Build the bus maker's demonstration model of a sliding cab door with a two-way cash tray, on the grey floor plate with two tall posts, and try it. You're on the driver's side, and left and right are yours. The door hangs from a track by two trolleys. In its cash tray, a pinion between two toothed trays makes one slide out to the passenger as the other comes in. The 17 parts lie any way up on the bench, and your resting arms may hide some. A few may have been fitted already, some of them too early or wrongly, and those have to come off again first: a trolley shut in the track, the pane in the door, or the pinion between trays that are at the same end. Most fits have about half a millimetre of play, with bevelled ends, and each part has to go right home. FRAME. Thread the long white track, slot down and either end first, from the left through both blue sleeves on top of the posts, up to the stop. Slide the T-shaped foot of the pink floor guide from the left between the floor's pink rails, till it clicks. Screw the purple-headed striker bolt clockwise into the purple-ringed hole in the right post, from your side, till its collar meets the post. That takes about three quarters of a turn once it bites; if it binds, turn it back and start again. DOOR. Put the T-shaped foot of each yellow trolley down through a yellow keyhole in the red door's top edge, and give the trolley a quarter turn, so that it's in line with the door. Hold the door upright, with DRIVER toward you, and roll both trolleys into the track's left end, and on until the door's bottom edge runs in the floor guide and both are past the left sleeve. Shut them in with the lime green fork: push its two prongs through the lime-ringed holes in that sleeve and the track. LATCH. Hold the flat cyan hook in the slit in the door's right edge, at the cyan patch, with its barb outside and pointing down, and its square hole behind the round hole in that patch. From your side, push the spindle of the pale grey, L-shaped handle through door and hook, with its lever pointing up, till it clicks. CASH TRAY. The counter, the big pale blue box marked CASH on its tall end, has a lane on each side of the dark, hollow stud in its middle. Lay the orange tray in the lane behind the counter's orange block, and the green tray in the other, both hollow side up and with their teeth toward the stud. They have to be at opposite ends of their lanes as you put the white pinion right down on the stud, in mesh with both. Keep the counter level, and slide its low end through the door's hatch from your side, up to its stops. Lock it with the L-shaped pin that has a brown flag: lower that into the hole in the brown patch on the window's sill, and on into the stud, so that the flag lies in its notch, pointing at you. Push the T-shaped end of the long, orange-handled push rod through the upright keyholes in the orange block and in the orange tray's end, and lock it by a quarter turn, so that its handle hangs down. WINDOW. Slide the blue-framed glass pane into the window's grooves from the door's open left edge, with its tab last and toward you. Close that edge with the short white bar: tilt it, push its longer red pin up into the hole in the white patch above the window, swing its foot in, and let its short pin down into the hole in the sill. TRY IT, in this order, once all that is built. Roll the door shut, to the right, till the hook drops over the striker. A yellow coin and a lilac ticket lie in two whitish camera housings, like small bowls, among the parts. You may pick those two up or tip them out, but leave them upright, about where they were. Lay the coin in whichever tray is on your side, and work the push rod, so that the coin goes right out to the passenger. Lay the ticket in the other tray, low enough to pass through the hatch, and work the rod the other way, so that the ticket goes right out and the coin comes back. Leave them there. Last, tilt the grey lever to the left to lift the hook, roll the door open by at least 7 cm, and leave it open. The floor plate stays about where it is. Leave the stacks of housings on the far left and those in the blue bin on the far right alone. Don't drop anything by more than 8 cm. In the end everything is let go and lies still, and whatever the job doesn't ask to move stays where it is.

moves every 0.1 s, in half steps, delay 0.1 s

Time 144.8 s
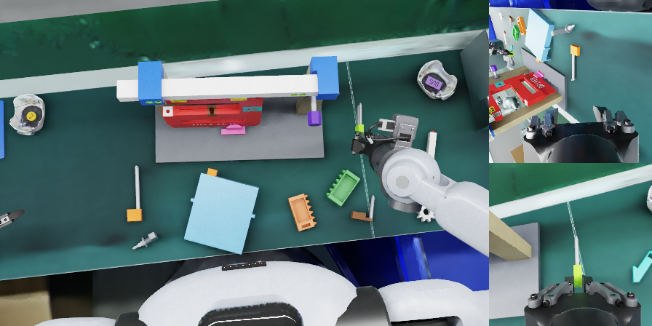C580 R559807317482587545598522496011e640708236 L392774273566556549439579492056e374651216

R422478416497492538490
R421474430498494534490
R424470443496496530490
R417460454498496530490
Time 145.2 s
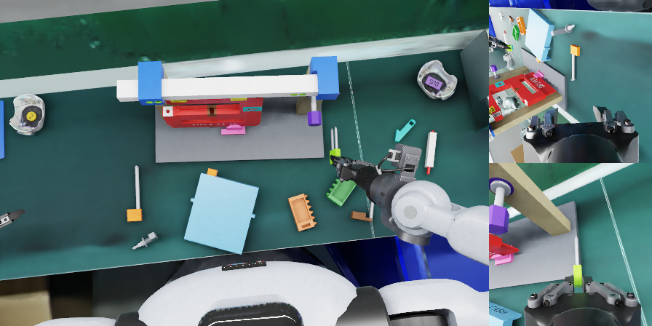C580 R543801304459580544589546499011e642693237 L392774273566556549439579492056e374651216

R414456462498496530490
R406450463498498530490
R400442469500498532490
R392438466500498534490
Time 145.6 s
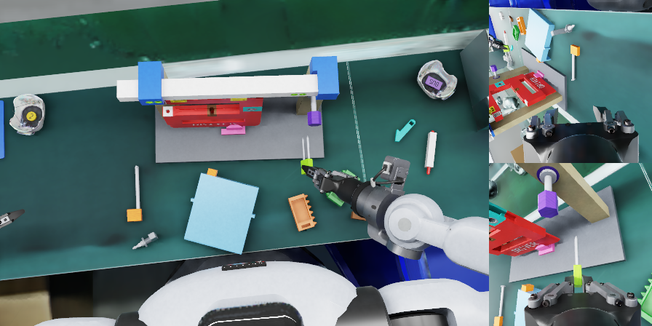C580 R525791298443570543577563500011e642696236 L392774273566556549439579492056e374651216

R394438469500498534490
R392436468500498534490
R392434470500500534490e479616450
R392432472500500534490e468630444
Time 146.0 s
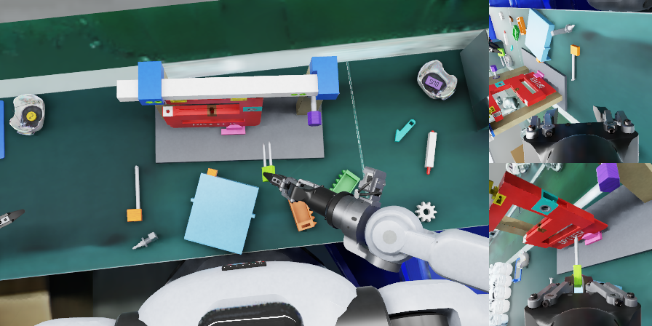C580 R507781293430557542563578501011e640709232 L392774273566556549439579492056e374651216

R395430477500502534490
R397428485500500534490
R396426491499500538490
R401422509499502538490
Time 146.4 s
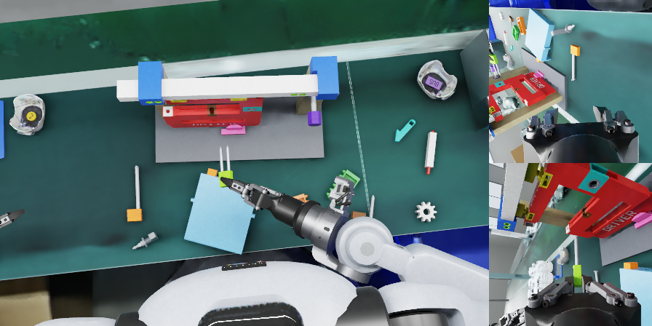C580 R484765290417535543539592500011e629737223 L392774273566556549439579492056e374651216

R406426520499502538490e413616486
R413422536501502538490e404608495
R419424546499504538490
R433436543500504532490
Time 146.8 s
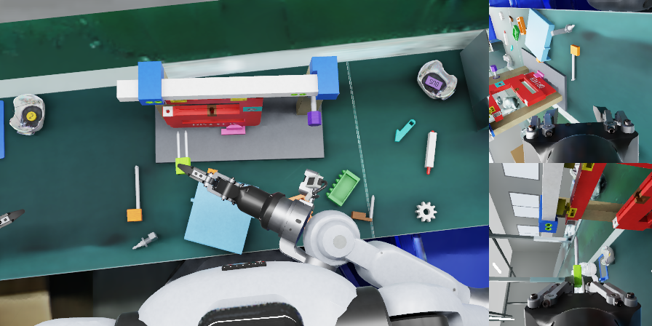C580 R468751295412515544517599500011e615755221 L392774273566556549439579492056e374651216

R445448534500502526490
R464468522501502516490
R477478514501502510490
R490490505
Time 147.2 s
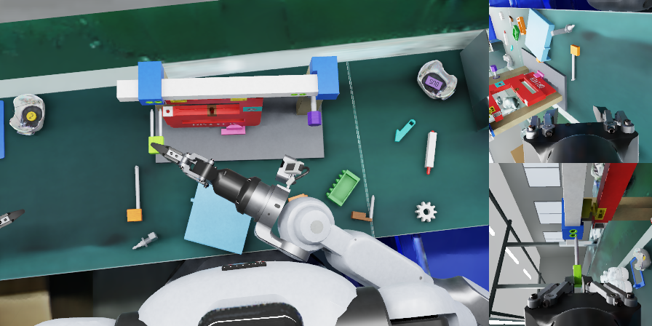C580 R458742302411500546500600500011e602766224 L392774273566556549439579492056e374651216

R496496502
hold
R498498498
R498496498
R498496498
R498496498
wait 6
R502500504498500500490
R505500508
